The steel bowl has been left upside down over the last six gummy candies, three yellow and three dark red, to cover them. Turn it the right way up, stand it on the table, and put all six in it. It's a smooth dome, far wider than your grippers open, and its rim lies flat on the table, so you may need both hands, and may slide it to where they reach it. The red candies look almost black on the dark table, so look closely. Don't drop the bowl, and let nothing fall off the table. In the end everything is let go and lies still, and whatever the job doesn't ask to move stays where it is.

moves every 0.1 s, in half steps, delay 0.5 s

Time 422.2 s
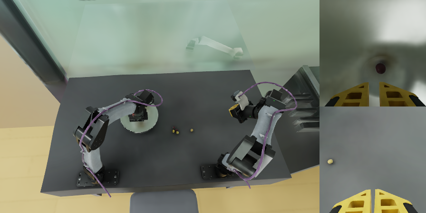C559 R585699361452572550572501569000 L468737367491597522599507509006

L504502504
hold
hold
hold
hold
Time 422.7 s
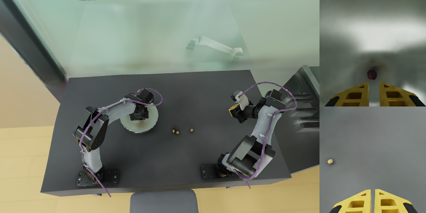C559 R585699361452572550572501569000 L470737370497597525600501508006

hold
L500498500502500500518
L500496500502500500518
L504468498500500500520
L508440498500500500511
L547392488500498500506
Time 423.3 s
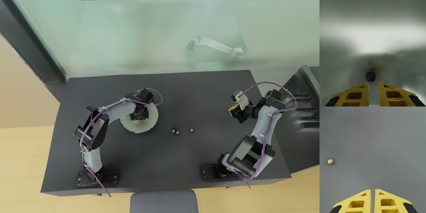C559 R585699361452572550572500569000 L470737370497597524600501507006

L580358472
L627376447
L644420425491492510500
L643502415485486517500
L635550417487482521500
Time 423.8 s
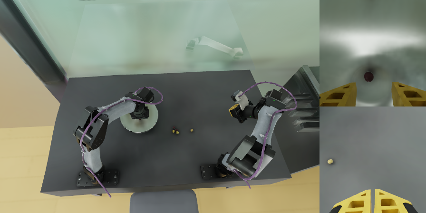C559 R585699361452572550572500569000 L472732372499597526600500507033

L593588437491480520500
L564600457497480516500
L523586479501482512500
L506566502508482506500
L499534510510486503500
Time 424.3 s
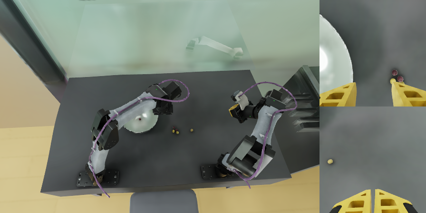C559 R585699361452572550572500569000 L510716362505596526600494501033

L497516510510490501500
L497508510508492502500
L492506508506494504500
L492504506506494504500
L492504506506494504500
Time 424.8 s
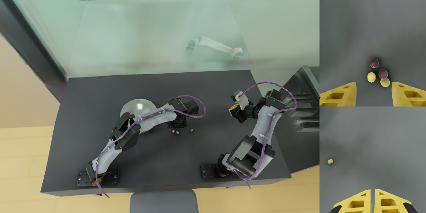C559 R585699361452572550572500569000 L519733355497598521600501507033

L492506504506496504500
L492506502504496504500
L494502500
hold
hold
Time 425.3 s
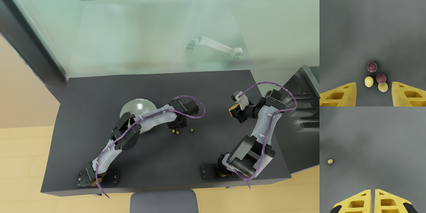C559 R585699361452572550572500569000 L519733356498597523600500508033

hold
hold
L502518498
L504536500
L504550500
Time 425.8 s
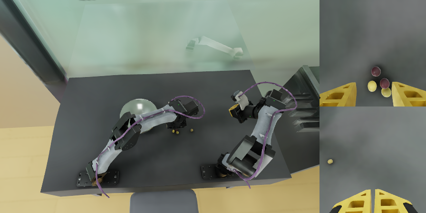C559 R585699361452572550572500569000 L518734357496597525599502511033

L508556502
L508552502
L510542503
L510528505500502498485
L508520504500502498485
L504516502500502498481
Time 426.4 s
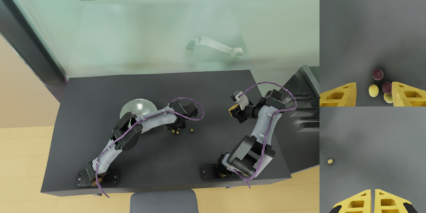C559 R585699361452572550572500569000 L517740356495597525599503510033

L502512500500502500488
L498484500498502500494
L496458500
L476406507
L457354514
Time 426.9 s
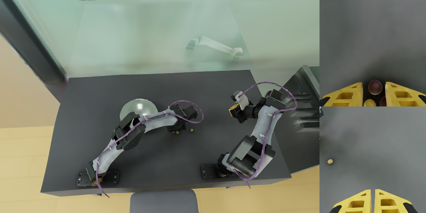C559 R585699361452572550572500569000 L519745357496597525599501510013

L413330525
L374318539
L333360545
L310416540494508504500
L316498532490514505500
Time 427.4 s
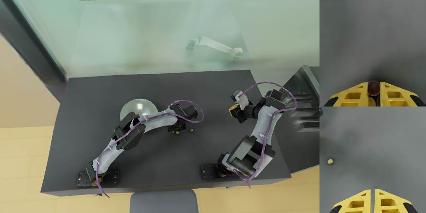C559 R585699361452572550572500569000 L517741357495597525599503510008

L340546532492518502500
L396576529496520494500
L448580531505520486500
L496556532511518481500
L520538529513516481500
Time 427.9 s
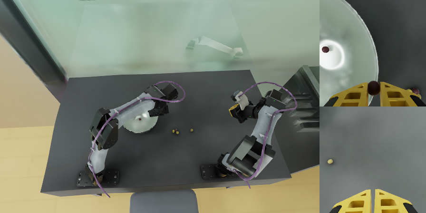C559 R585699361452572550572500569000 L485719367492596525599504516008

L529508528513512481500
L523496523509510484500
L517492515505508486500
L514492509503506488500
L512492507501506490500
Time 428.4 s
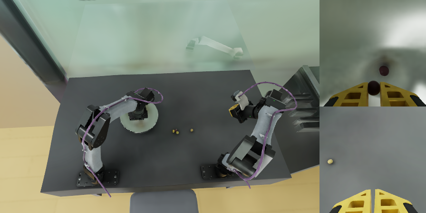C559 R585699361452572550572500569000 L467738368489597520599509511008

L510492505500506492500
L508492504500504492500
L506490504500502494500
L504490502
L502490502
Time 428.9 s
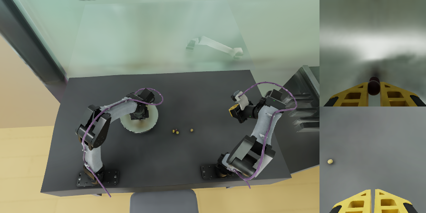C559 R585699361452572550572500569000 L469738371493597524599505510008

L502490502
L500490502
L500492502
L500492502
L500494502
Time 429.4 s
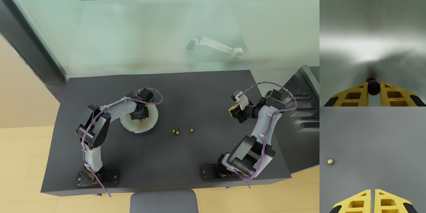C559 R585699361452572550572500569000 L470738371496597523600502508008

hold
hold
hold
L500498502500500500517
L500496502500500500517
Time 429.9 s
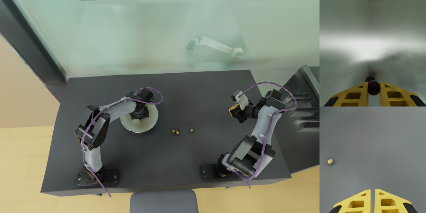C559 R585699361452572550572500569000 L470738371497597524600501508008

L504466500500502500520
L508436498500506500511
L549394481498534500506
L584370456494562504500
L634402427490598507500
L661448400487624511500
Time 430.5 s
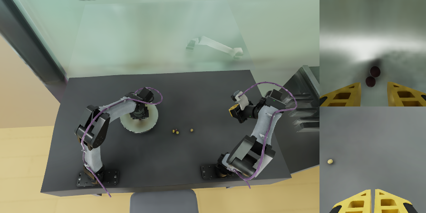C559 R585699361452572550572500569000 L470737372497597525600501508028

L668522389485636515500
L668578395485642519500
L645622415487626519500
L626636431491610514500
L583620454496576506500
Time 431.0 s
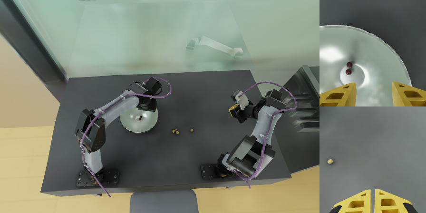C559 R585699361452572550572500569000 L491710370512594531595498470033

L559596477498548498500
L536564492500526496500
L522554493498516498500
L515552489496510502500
L509554486492508504500
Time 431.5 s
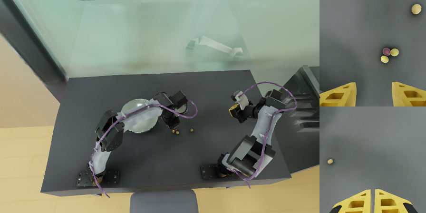C559 R585699361452572550572500569000 L517726354519597512550502413033

L507552486492506506500
L505552486492506506500
L503546486492504506500
L501528490496502502500
L504508494
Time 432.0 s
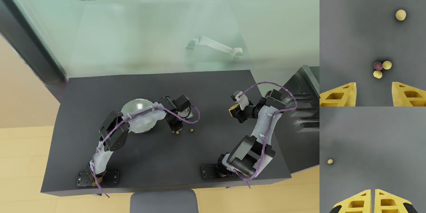C559 R585699361452572550572500569000 L521727354524596514541503409033

L506496498
L506492498
L502494498
L500494500
L500494502
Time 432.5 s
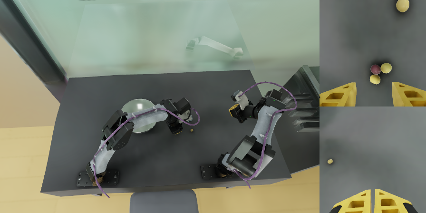C559 R585699361452572550572500569000 L521735353521597510540501408033

L500494502
L500494500
L498494502
L498494502
L498494502
L498512500
L498530502
L496548500
L498556502
L502550504
L506544506
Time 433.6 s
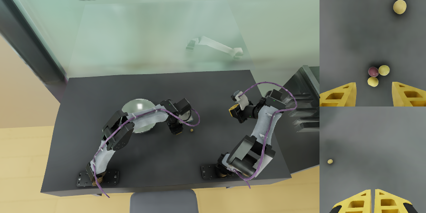C559 R585699361452572550572500569000 L522735353522597510539501408033

L504540506500500500484
L500540504498500502484
L496538502498500504481
L496532500498500504489
L492504500496500506495
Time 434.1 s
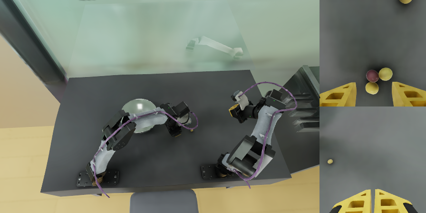C559 R585699361452572550572500569000 L521741352523597511539501408033

L490478499496498506500
L468426508496492506500
L447374517496488504500
L400354533498476504500
L363344549498464502500
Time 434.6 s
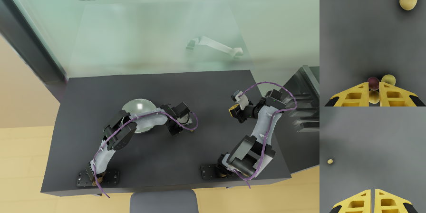C559 R585699361452572550572500569000 L522742353524596512539501408006

L327388557498456504500
L311440556494452506500
L311516548492452508500
L322564541489456509500
L370596529492466506500
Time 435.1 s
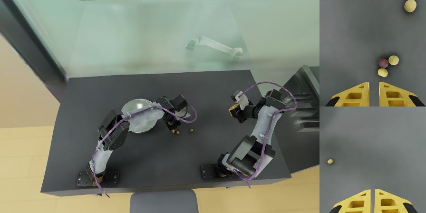C559 R585699361452572550572500569000 L513724359524596514547501412006

L418600534502476500500
L468578530508488494500
L492560530512496493500
L505532528510498495500
L501522522506498496500
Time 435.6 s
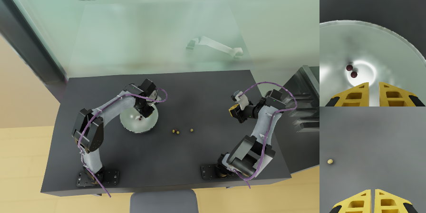C559 R585699361452572550572500569000 L475725368514598514573500431006

L499516514
L496516508
L494518504
L492518502
L492516502
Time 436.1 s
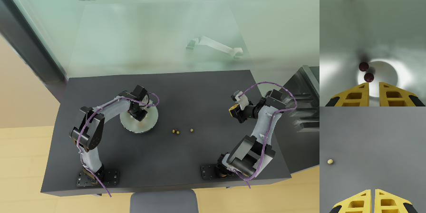C559 R585699361452572550572500569000 L472735371516597519576501435006

L494512500
L498506500
hold
hold
hold
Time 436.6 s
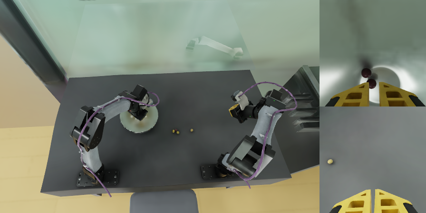C559 R585699361452572550572500569000 L472737372516597519576501435006

L504472496500502500528
L508446494500504500528
L545400478500514500516
L582360462502524500500
L630366435500538500500
L651396408498544502500
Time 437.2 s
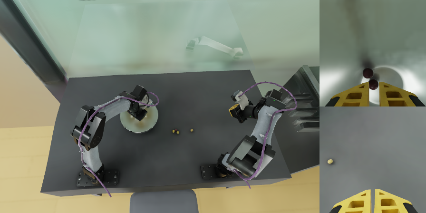C559 R585699361452572550572500569000 L471737372515597519576500435018

L652462394494546506500
L648522396489544511500
L615574416489534513500
L587592441493524510500
L550574469498512502500
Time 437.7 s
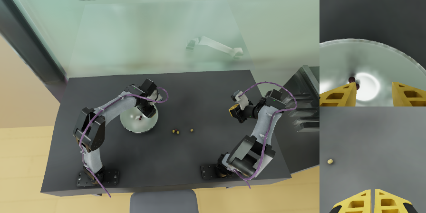C559 R585699361452572550572500569000 L492717368523595521563502422033

L530556494502504496500
L518530501
L516510503504500496500
L514500501
L508498500
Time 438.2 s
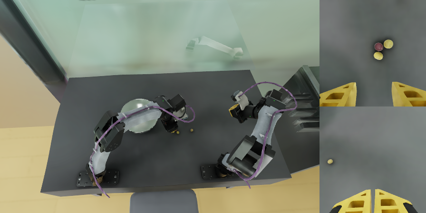C559 R585699361452572550572500569000 L516730351520598509541500409033

L506498500
L506498498
L504498498
L504498498
L504498500
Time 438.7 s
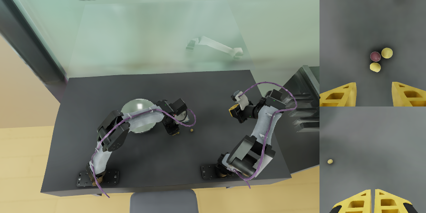C559 R585699361452572550572500569000 L517734352522597510540500409033

hold
hold
L502496502
L502494504
L502494504
L502514504
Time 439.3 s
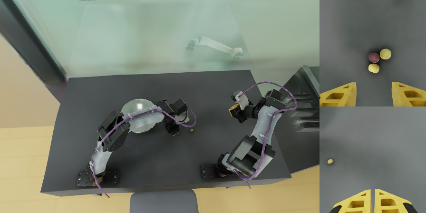C559 R585699361452572550572500569000 L517734351521597510540500408033

L504532504
L502550502
L498564498
L492562496
L494550498
L496534498500500500485
L496526498500500500485
L492522496498500500480
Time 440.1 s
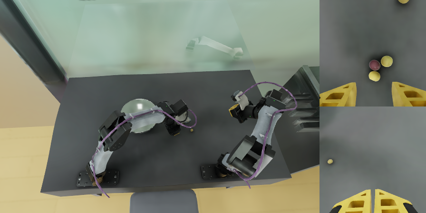C559 R585699361452572550572500569000 L519739352523597510540500408033

L490520493498500502488
L486492493498500504495
L484466495
L464414504498494504500
L447364515498488502500
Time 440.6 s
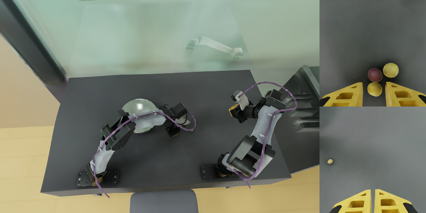C559 R585699361452572550572500569000 L519743352524597511540501408013

L404338531498478502500
L365332547500466500500
L327378557498456502500
L309430556494452506500
L313504546492454508500
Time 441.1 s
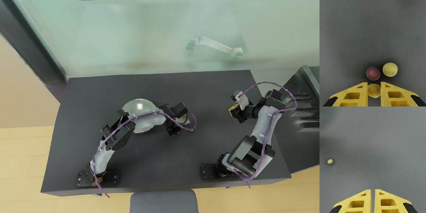C559 R585699361452572550572500569000 L519739353522597510541500409009

L322558537489458509500
L369592521492470506500
L417594524502480500500
L463570522510492495500
L489552521512498495500
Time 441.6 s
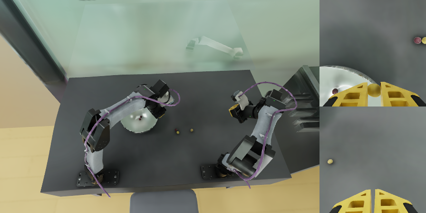C559 R585699361452572550572500569000 L490717369521596519565501424009

L499526518510500495500
L495516514506500496500
L492512504
L488512497
L484514495
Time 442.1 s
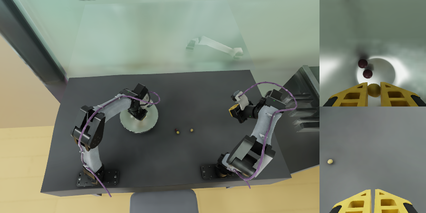C559 R585699361452572550572500569000 L472735370514598516576499435009

L484514493
L486510493
L494504496
hold
hold
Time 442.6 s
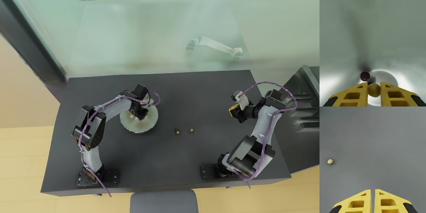C559 R585699361452572550572500569000 L473736372516597520576500435009

hold
hold
L500496500502500500516
L500496500502500500516
L506466498500506500519
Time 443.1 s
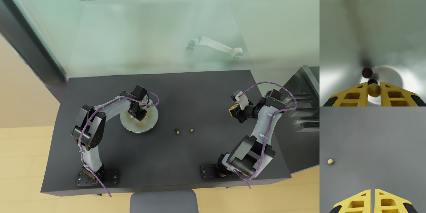C559 R585699361452572550572500569000 L471737372515597518576500435009

L510438497500510500511
L551396481500546504506
L588364463498580506500
L621378438496612508500
L631418413487630511500
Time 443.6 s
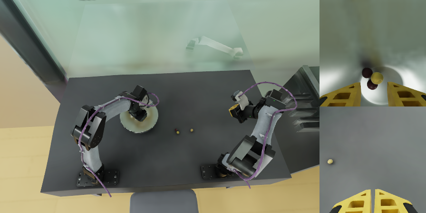C559 R585699361452572550572500569000 L471738371515597518576500435028

L622484396479638519500
L616516394479642521500
L614532396481644513500
L617536400484646507500
L603562409484632501500
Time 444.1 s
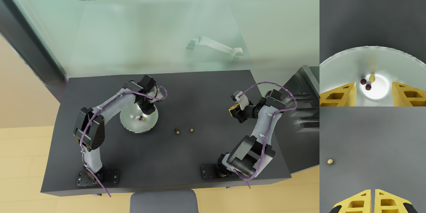C559 R585699361452572550572500569000 L491714372524595519539509408033

L587586416484616501500
L542588432482580503500
L519572453486550503500
L504536466488528499500
L501516476490514499500
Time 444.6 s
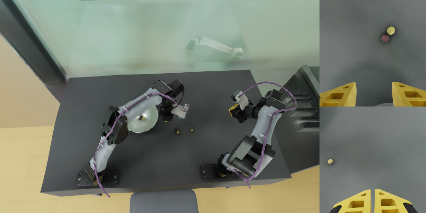C559 R585699361452572550572500569000 L520720359522597496453507412033

L503508478490508499500
L503506480490506499500
L503504480490504499500
L503506480490502499500
L503506482492502502500
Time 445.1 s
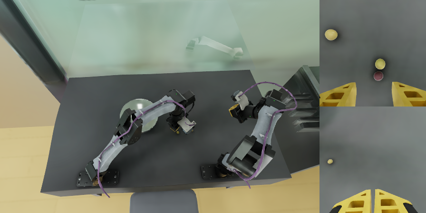C559 R585699361452572550572500569000 L526733353516598485426502433033

L499506486494500502500
L497506490
L496500492
L496500494
L496500494
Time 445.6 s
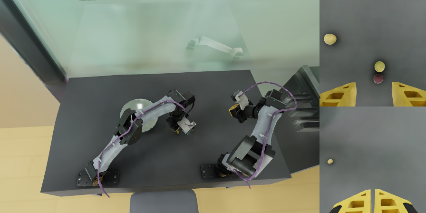C559 R585699361452572550572500569000 L526733352517597483425502434033

L496500496
L494500496
L496500498
hold
hold
hold
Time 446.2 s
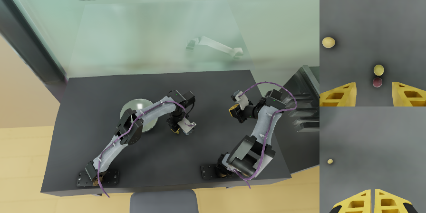C559 R585699361452572550572500569000 L526734351517597481425501434033

hold
hold
L498518500
L496536498
L496552500
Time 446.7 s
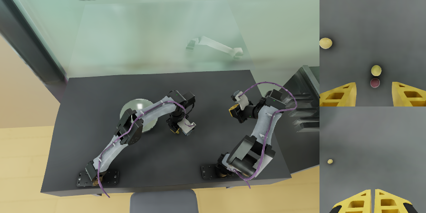C559 R585699361452572550572500569000 L526734350516597481425500434033

L508548506504500494500
L519530515509500488500
L521524517511500487500
L521522517511500489484
L519524517509500490484
L517522515506500492481
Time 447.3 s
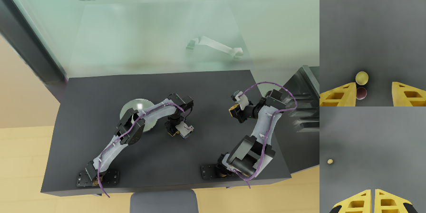C559 R585699361452572550572500569000 L522742348511597476425492434033

L510520509504500496489
L504492506504498498495
L498466504
L471412515502480500500
L447362523502462502500
